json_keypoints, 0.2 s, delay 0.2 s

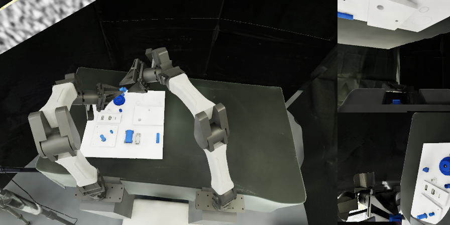R 382 174 233, 6 93 -37, 13 -37 -92, 59. L 371 199 223, 34 -86 -39, 92 39 -5, 10. Camera -118 -25 899, 51 2 -86, 7 -100 3
{"right": {"points": [374.7, 62.3, 277.8, 377.2, 188.4, 269.9, 387.3, 158.7, 197.0]}, "left": {"points": [329.5, 301.5, 268.8, 384.4, 204.6, 221.8, 357.2, 193.0, 223.3]}}

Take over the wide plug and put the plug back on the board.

{"right": {"points": [375.4, 64.9, 272.2, 377.5, 191.1, 264.0, 386.9, 161.2, 191.1]}, "left": {"points": [329.5, 301.5, 268.8, 380.0, 202.7, 221.9, 361.6, 194.9, 222.9]}}
